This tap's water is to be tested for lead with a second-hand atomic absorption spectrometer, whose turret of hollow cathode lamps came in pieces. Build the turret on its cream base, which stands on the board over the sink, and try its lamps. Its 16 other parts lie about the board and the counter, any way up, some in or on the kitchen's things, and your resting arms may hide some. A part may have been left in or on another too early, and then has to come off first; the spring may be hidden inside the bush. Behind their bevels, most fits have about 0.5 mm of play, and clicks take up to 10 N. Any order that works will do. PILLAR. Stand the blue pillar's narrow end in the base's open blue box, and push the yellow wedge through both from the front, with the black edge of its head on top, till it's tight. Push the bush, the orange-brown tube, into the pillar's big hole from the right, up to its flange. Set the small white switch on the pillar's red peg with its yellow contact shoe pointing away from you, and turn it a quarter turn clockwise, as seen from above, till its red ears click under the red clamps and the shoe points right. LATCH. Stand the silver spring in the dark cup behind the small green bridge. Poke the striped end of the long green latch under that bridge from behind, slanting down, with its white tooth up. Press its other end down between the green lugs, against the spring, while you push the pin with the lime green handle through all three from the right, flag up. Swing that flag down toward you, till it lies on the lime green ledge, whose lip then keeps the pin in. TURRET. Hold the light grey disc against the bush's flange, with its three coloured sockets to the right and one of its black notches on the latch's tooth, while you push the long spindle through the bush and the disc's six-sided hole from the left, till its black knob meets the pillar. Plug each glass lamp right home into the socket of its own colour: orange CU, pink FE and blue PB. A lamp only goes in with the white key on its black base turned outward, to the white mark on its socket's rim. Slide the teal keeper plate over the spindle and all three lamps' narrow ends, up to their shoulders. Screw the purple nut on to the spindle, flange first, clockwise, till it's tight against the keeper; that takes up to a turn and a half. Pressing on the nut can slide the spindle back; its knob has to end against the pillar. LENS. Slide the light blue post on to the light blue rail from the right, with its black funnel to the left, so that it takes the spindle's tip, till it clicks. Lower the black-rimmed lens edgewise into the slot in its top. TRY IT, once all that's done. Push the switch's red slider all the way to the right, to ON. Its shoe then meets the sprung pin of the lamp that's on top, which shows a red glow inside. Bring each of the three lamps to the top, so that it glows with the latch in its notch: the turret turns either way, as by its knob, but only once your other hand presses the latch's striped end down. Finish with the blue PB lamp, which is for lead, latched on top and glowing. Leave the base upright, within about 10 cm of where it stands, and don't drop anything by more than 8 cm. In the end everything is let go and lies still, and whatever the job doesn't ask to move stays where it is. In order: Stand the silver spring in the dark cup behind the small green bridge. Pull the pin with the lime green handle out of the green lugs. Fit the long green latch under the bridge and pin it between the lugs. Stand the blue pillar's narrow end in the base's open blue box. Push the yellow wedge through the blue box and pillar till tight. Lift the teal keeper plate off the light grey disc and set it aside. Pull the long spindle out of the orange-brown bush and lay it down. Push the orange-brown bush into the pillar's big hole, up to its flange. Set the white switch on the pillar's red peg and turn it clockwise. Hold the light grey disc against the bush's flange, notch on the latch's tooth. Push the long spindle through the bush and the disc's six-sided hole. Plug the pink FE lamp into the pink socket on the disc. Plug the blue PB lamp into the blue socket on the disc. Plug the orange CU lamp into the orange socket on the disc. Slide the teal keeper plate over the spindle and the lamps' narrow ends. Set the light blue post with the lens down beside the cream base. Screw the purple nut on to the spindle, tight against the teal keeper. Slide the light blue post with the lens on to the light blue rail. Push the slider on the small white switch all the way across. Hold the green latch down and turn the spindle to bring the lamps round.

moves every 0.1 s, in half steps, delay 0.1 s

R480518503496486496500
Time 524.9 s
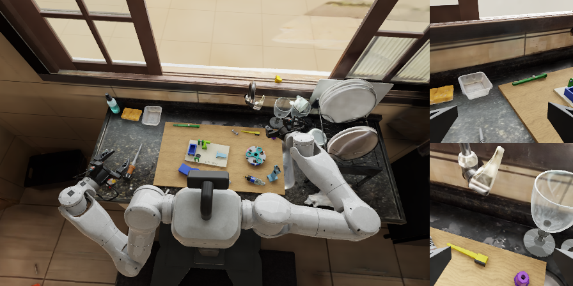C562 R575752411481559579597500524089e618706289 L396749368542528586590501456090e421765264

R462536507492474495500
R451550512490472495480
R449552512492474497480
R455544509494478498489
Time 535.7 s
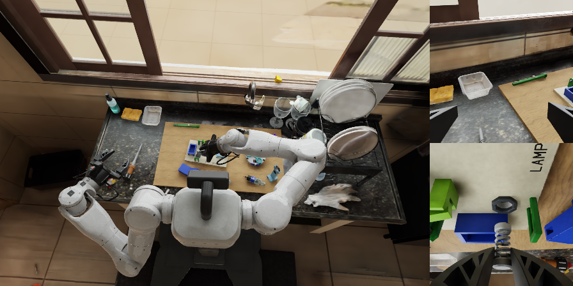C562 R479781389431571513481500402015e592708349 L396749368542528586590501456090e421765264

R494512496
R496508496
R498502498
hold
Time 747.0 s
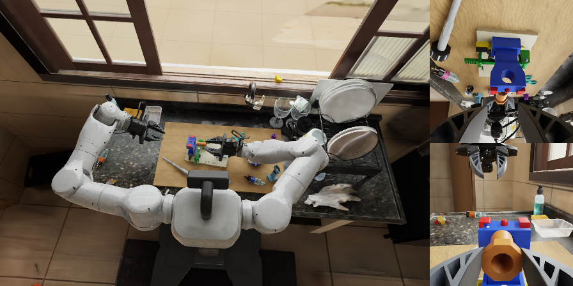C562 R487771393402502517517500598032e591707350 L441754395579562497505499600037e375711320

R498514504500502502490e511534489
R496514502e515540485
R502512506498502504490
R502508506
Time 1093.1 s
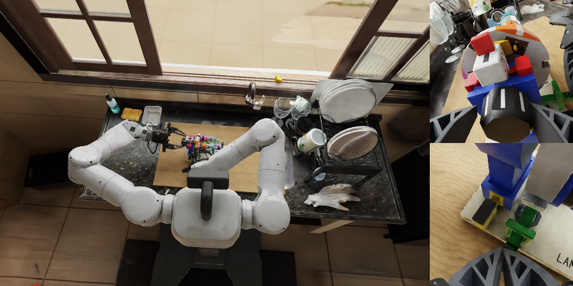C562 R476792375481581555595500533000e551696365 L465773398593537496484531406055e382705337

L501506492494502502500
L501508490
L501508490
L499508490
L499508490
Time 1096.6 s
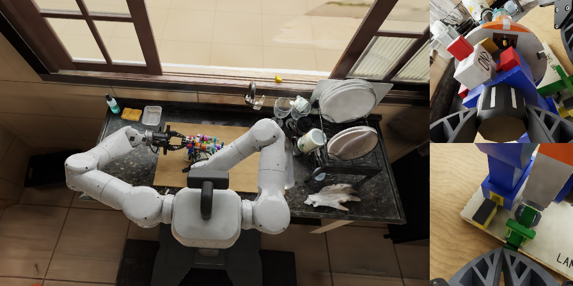C562 R476792375481581555595500533000e551696365 L465774398595532507485561422043e379709331

L502496498
L502496498
L502496498
L502496498
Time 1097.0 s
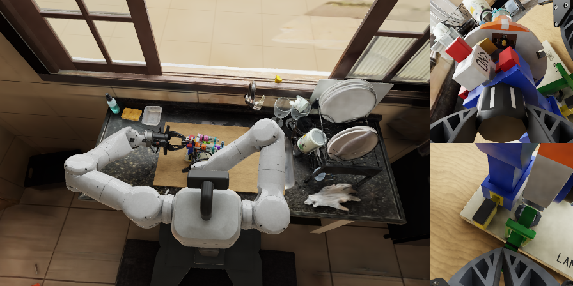C562 R476792375481581555595500533000e551696365 L465774398595531508486564424043e379709331

L502496498
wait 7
L500498498500500498514
L498496498500500498508
L498498498486500501506
L498500504472498506500
L499498508468500506500
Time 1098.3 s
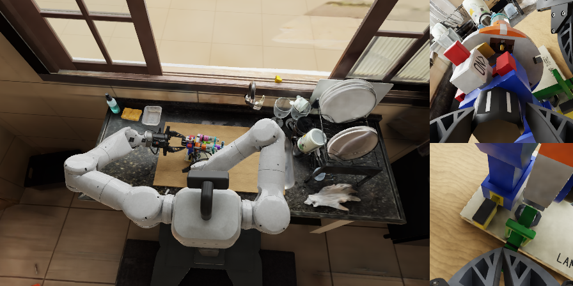C562 R476792375481581555595500533000e551696365 L465774396595532505485558420051e379709331

L500498506468500506500
L499500508468498506500
L500498506468498506500e509504517
L500500506482500505460e505506508
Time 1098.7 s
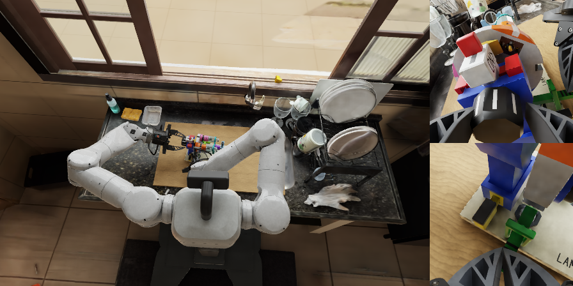C562 R476792375481581555595500533000e551696365 L465774396593536497483536408051e381707335

L502498506496500500460
L498504502500500500461
L498502500500498500461
L500502500498498500461
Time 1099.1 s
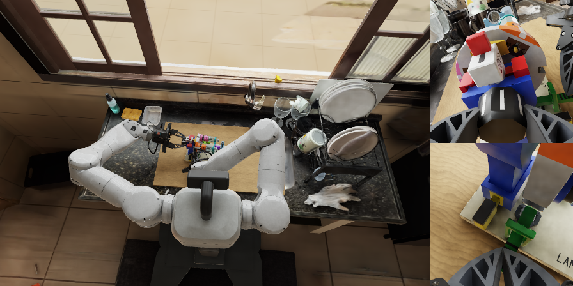C562 R476792375481581555595500533000e551696365 L465774397593537495483532407040e382708336

L500502502500500500490
L498502502502500500490
L498502500504500500490
L500502500506498500490
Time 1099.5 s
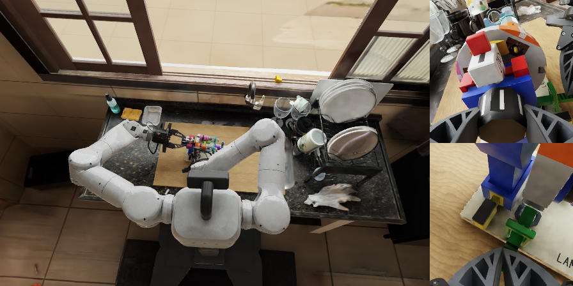C562 R476792375481581555595500533000e551696365 L465774397593537496483533407040e382708336

hold
L498502500504500500490
L498502502506500500490
hold
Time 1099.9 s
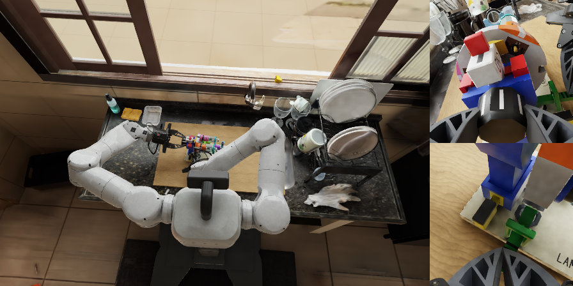C562 R476792375481581555595500533000e551696365 L465774397593536497483536408040e381708335

L500502500504500500490
L500502500506500500490
hold
L498500500506500500490
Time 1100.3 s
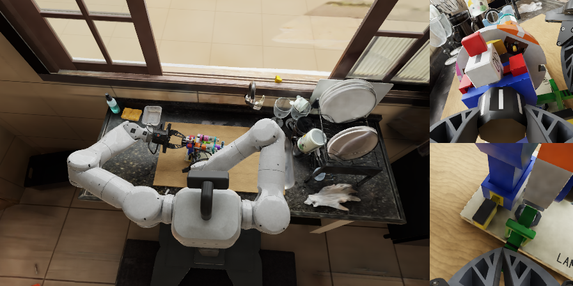C562 R476792375481581555595500533000e551696365 L465774397593536498483539409040e381708335

L498500500
L500502502506500500490
L500500502e495512490
L498500500504498498490e495512490
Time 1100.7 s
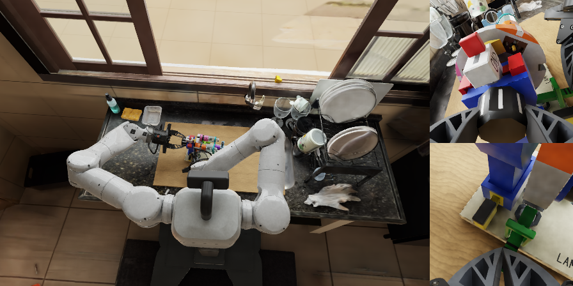C562 R476792375481581555595500533000e551696365 L465774397593536499483542411040e381709334

L500500500506498498490
hold
L500500500504500500490
L500500500506500498490
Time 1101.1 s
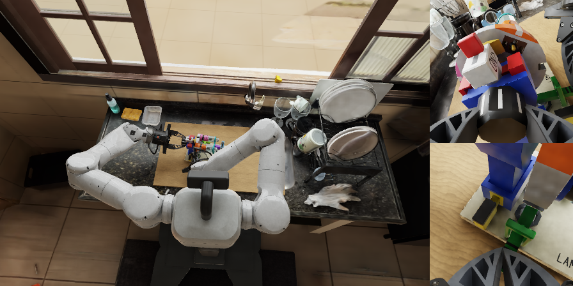C562 R476792375481581555595500533000e551696365 L465774397594535500484544412040e380710333

L500500500506500498490
hold
L500500500506500500490
L500500500508500499490
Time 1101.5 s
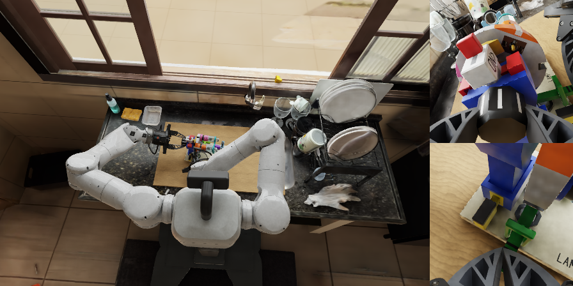C562 R476792375481581555595500533000e551696365 L465774397594534501484547413041e380710332

L500500500506500500490
L500500500506500500490e497512492
Le497514492
L498500500504500498490
